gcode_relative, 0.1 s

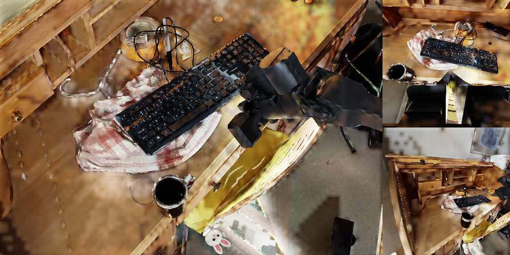R 497 19 194, 68 1 -73, 4 -100 2, 0. Camera 225 523 1049, 32 -40 -86, -77 -64 0

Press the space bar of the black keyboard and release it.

G91 G1 X17.0 Y2.4 Z-17.4 A-0.2 B0.8 C0.2 S0.0
